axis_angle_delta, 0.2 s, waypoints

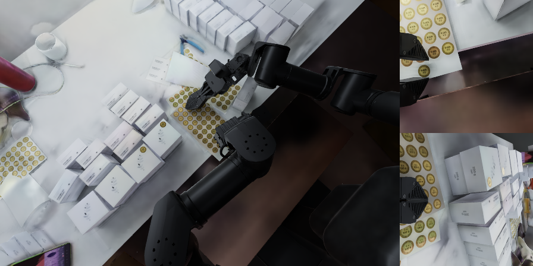R 556 50 23, 18 83 -53, 97 -25 -6, 0. L 347 48 28, 1 -1 -100, -97 24 -1, 27. Camera 341 207 763, 15 -15 -98, -70 -71 0

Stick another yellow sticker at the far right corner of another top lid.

right position: 0.1 0.0 0.0; rotation: -0.38 0.19 -0.90 0.6
left position: -0.1 0.1 -1.2; rotation: -0.04 0.99 0.11 0.6; gripper: 2.0
